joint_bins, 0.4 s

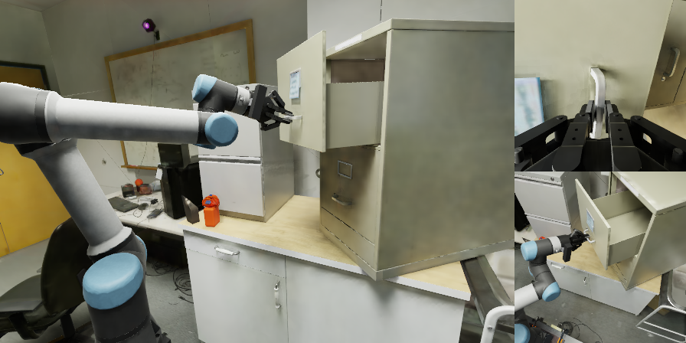R joints -215 -106 114 -169 -87 89, 526 -186 538, 80 -50 -33, -29 17 -94, 12. Camera -228 -553 563, 81 53 -23, 54 -84 -6

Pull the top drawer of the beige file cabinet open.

131 117 135 132 126 129 0
